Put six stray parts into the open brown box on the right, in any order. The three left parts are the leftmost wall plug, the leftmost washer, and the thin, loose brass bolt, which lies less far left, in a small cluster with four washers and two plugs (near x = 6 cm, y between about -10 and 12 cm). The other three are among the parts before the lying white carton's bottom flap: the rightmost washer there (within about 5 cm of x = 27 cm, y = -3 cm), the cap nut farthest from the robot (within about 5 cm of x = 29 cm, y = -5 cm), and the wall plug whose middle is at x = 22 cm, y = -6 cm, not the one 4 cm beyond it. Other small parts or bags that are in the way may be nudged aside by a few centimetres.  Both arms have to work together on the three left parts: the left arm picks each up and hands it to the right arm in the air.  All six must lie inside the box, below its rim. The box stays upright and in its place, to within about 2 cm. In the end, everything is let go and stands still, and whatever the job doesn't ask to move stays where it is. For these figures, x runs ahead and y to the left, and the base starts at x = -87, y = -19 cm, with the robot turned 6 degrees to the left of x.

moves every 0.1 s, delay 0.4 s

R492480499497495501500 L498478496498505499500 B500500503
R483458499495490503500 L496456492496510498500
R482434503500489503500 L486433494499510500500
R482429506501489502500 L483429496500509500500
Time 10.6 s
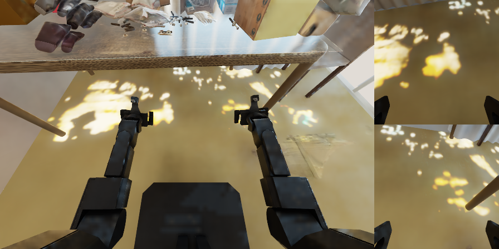C559 R577632348511555583599483498100e581606231 L439634347491557582599514500099e432606230

R479431505500488503500 L490431497500510499500
R480434503499488503500 L491430498501511499500
R482435503499488502500 L488431497501510500500
R481436503499488502500 L487434495499510500500
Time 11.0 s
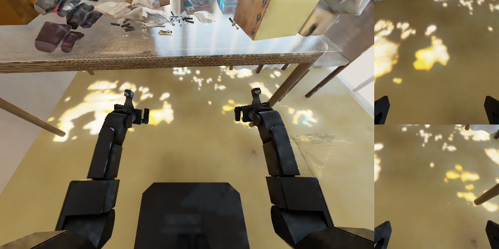C559 R571624345500564577599488510100e583605231 L440624343504565576599509487099e426604230

R481437502499488501500 L490434495498510500500
R479438500498487501500 L489435494498510502500
R479439498497487498500e543458547 L492437491497512505500e449454526
R480440498497486495500e579424552 L491440489496512508500e432431522
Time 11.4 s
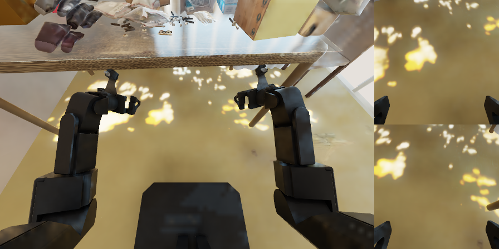C559 R562599344482570569596497529100e588601243 L439599339522570568595501468099e413597236

R488446493495484487500 L492447485493514513500
R488449492495485486500 L495452485493513513500
R479451491495484489500e535398544 L497455485493513513500e452401512
R481453491494485488500e521399537 L495456484492513513500e463399508
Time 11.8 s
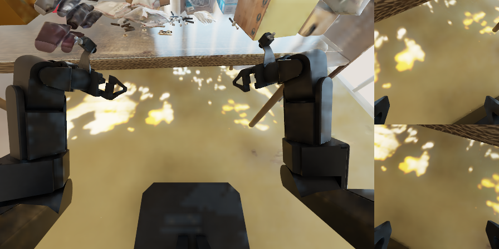C559 R552577343466574558589505545100e596589260 L437575334534574557588497452099e398584245

R488452493494487487500 L490455484492512514500
R485452494494487489500 L492457486492511512500
R486456496493487490500 L492459488491510511500
R487454497493488490500 L487458488491509512500e503409493
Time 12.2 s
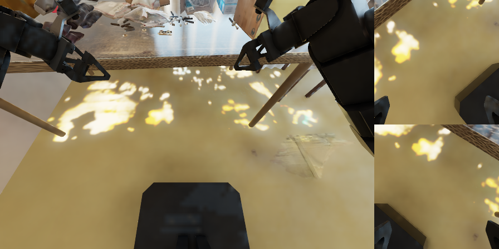C559 R544557339465584541577500564100e619550279 L437555327534585540575501434099e376548252

R487453498493489490500e480412504 L487456486490510512500e511405489
R483453497493487490500e471412500 L488451484489511512500e522395484
R491471502498494493500 L488464490492506509500e519422486
R499490508501501497500 L489476496496502507500e514449489
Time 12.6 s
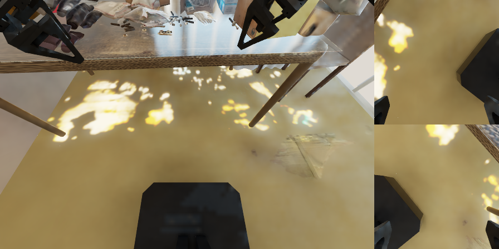C559 R538538335470593523561500579100e619515287 L437538320528593523559503419099e371513254

R502506502 L489489502499497504500
R502505502 L494501502499497500500
R501502501 L497503501
R501502501 L497501501
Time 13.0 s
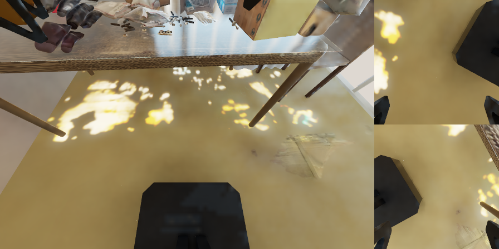C559 R532522333477596514549499587100e612487288 L436525315520597511547500412099e375488252

R501502500 L497501501
L497501501
L497502501
L498501501
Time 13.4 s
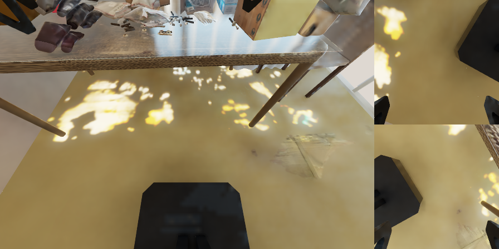C559 R532523334477596513550500587100e612488288 L435523315517598511548501412099e376483250

hold
hold
hold
B505500500
B510501500
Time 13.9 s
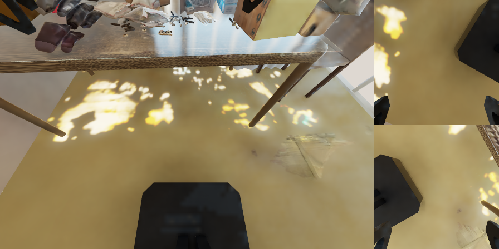C559 R532523334477597513550500587100e612488288 L434523316517598510549501413099e376483250

B515502500
B519502500
B520503500
B521503500
B520503500
B520503500
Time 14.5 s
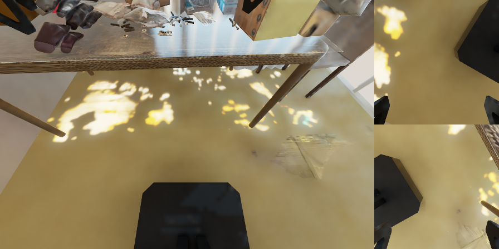C559 R532523334478597513550500587100e612488289 L434524316518598511549501413099e376483251

B520503500
B520503500
B521504500
B521504500
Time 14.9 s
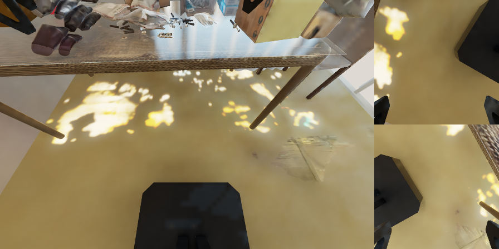C560 R531523333478597513550500587100e610488287 L433523315518598511549501413099e375483250

B521504500
B521503500
B520503500
B520503500
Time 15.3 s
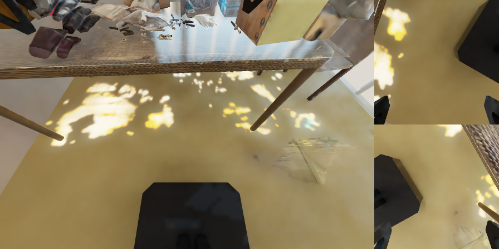C560 R532518332477597513549500587100e612483287 L434518313517598511550501413099e376478247

B520503500
B520503500
B521504500
B521504500
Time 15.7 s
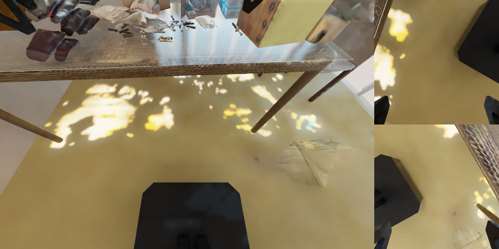C560 R533522334477597513549500587100e612487289 L434523316518598511550501413099e377482250

B521504500
B521503500
B520503500
B520503500
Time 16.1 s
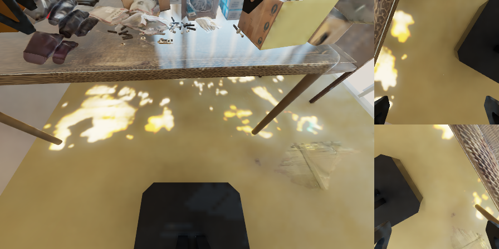C561 R532520338478597513550500586100e611485292 L433521321518598510549501413099e375480255

B520503500
B520504500
B520504500
B520504500
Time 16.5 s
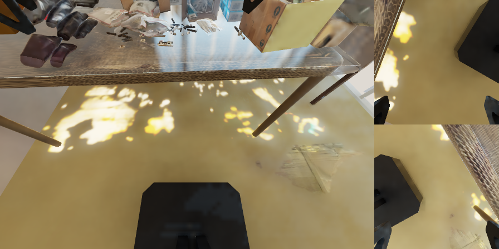C559 R532524332477597513550500587100e611489286 L433525314518598511549501413099e376484248

B521503500
B521503500
B521503500
B521503500
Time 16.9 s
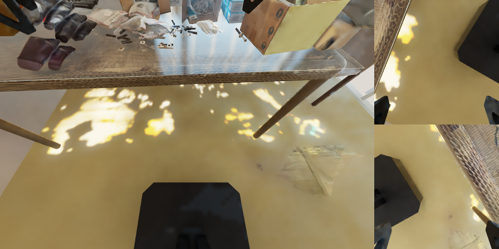C560 R534526335478597513550500587100e614491290 L436526318518598510549501413099e378486252

B520503500
B520503500
B520503500
B520504500
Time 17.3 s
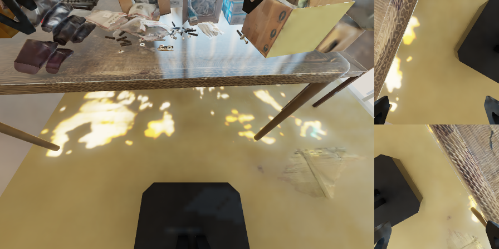C560 R531520338477597513549500587100e611485293 L433521320518598511550501413099e375480254

B520504500
B520504500
B521503500
B521503500
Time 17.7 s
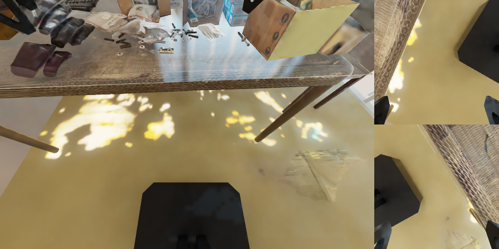C560 R534523335477597513550500587100e614487290 L436523317518598511549501413099e378483251

B521503500
B521503500
B520504500
B520504500
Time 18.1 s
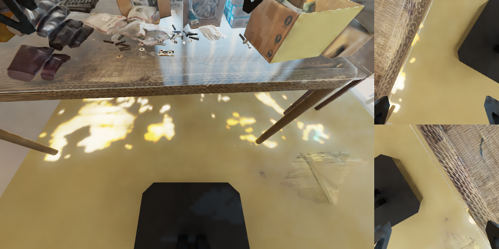C560 R535528337477597513550500587100e614493292 L436529319518598511549501413099e379488253

B520504500
B520503500
B520503500
B521503500
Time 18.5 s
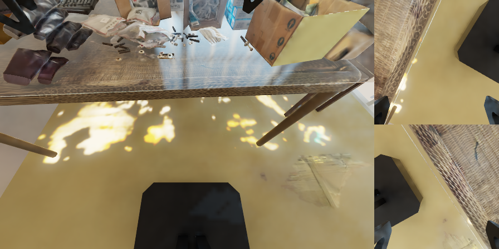C560 R529526335477597513550500587100e608491289 L430526317518598511549501413099e373486251

B521503500
B521503500
B521503500
B520504500
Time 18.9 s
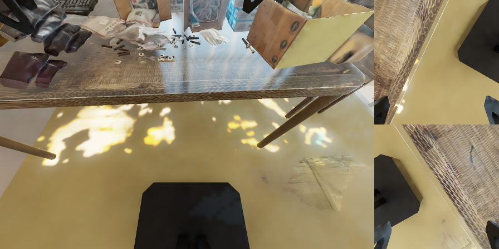C559 R532524333478597513551500586100e610489287 L433525316518598510548501413099e374484250

B520504500
B520504500
B520503500
B520503500
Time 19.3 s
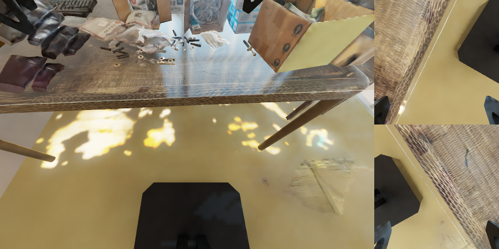C560 R532525332478597513552500585100e610489285 L433525317518598510547501412099e374485252

B520503500
B520503500
B521503500
B521504500
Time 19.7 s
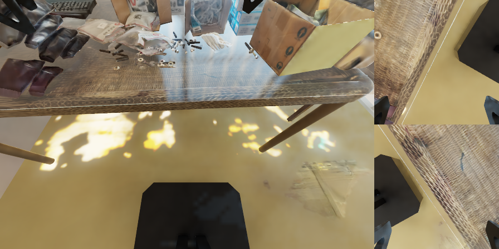C559 R535523334478597513550500587100e614488288 L436524316518598510549501413099e378483250

B521504500
B521504500
B520503500
B520503500
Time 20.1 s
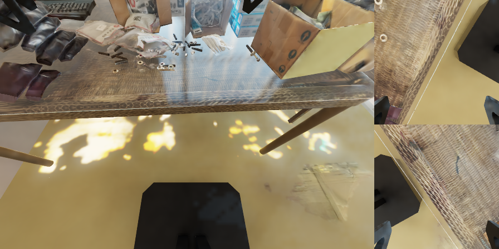C559 R533523333477597513550500587100e612487288 L435523315518598511549501413099e377483249

B520503500
B520503500
B521503500
B521504500
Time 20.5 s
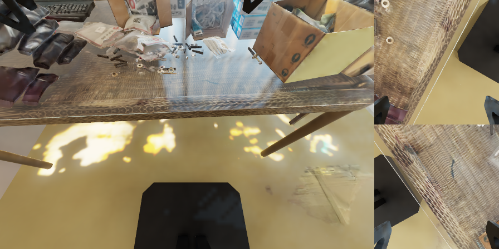C560 R536525332477597513550500587100e615490287 L437526314518598511549501413099e379485248

B521504500
B520504500
B520503500
B520503500
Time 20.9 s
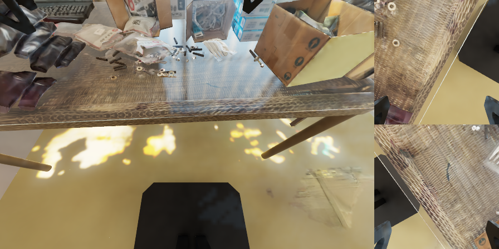C559 R534520340477597513549500587100e614485295 L436520321517598511550501413099e378480254

B520503500
B520503500
B521503500
B521503500
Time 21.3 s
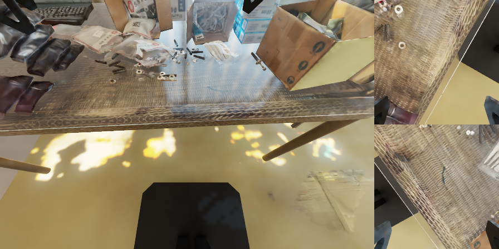C559 R533522334477597513550500587100e613487289 L435523316518598511549501413099e377482250

B521504500
B521504500
B520504500
B520503500
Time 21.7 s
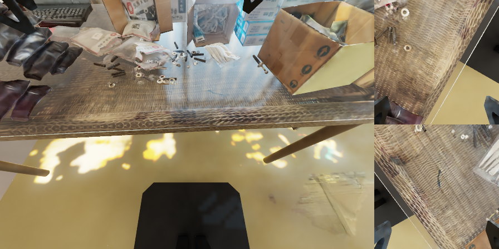C560 R535522334477597513550500587100e614487288 L436523316518598511549501413099e378482250

B520503500
B520503500
B520503500
B520504500
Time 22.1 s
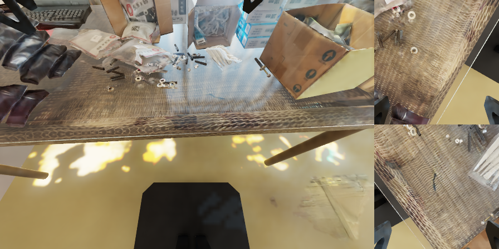C560 R535527338477597513550500587100e614491293 L437527320518598511549501413099e379487255

B521504500
B521504500
B521503500
B521503500
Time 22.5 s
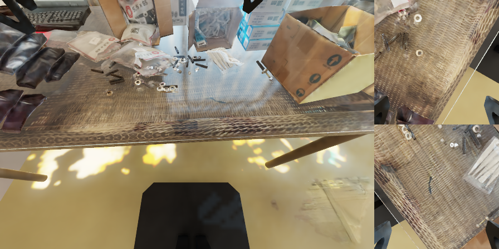C560 R533523334477597513550500587100e612487289 L435523316518598511549501413099e377483250

B520503500
B520503500
B520503500
B520503500
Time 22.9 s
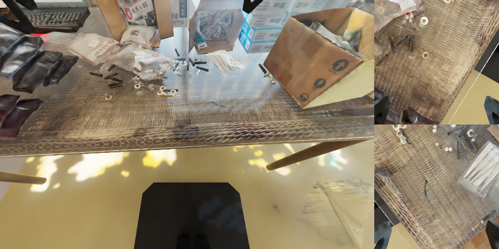C560 R533526333478597513550500586100e612490288 L434526316518598510549501413099e376486250

B520504500
B521504500
B521504500
B521503500
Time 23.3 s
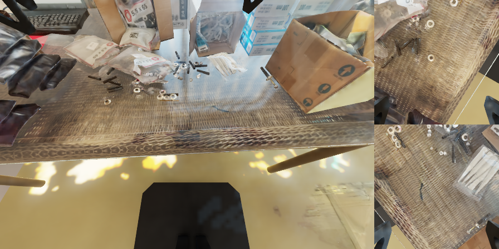C559 R532525333478597513551500586100e610489287 L433525316518598510548501412099e374485251

B521503500
B515503500
B510502500
B505502500
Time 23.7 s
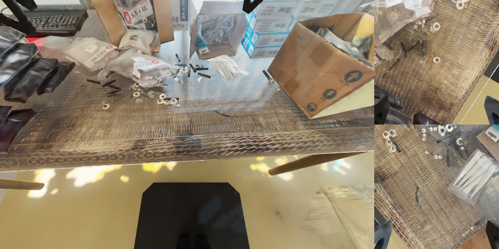C560 R536522330477597513549500587100e616487286 L438523312518598511550501413099e380482245

hold
hold
hold
R496515504499499498460
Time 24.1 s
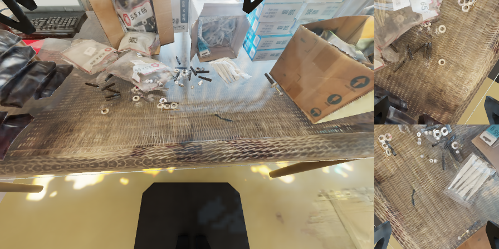C560 R531523336477597513549500587100e611488291 L433524317518598511550501413099e376483251

R493529507497499495460
R491539509495498493460e480498514
R487538509496497493460e476493515
R491535509497498492475
R490529510498498493492
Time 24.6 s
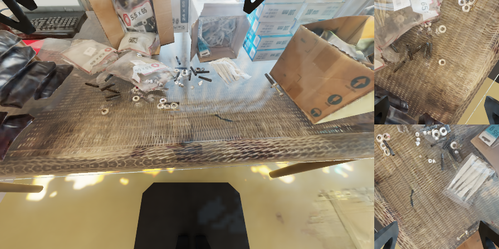C560 R531524336478597513549499587084e611488291 L433524317518598511550501413099e376483251

R489532510497498494500
R489539510496498493500e471498516
R490538510497498494500e469494514
R492534510498499493500
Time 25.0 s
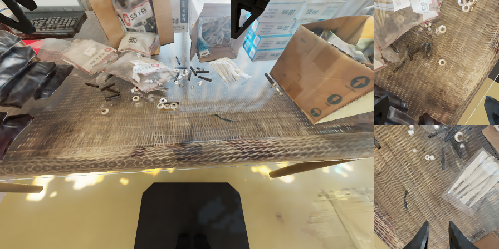C560 R528541340488599507546500589021e602489297 L433524317518598511550501413099e376483251

R490528512499499496500
R490529511499499497500
R494526505498500497500e479499508
R495519505e481494505
